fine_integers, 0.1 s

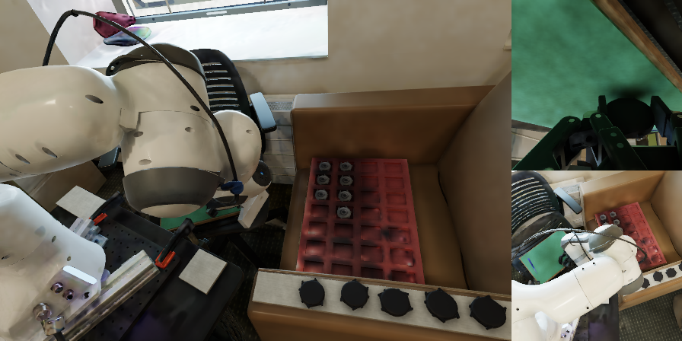R 402 37 -235, -3 70 -72, -100 -4 0, 46. Camera 21 -546 545, 52 48 -71, 52 -83 -19
40216,3720,-23472,-18123,17339,7304,4574

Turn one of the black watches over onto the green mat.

40164,3463,-23478,-18179,17360,7321,574
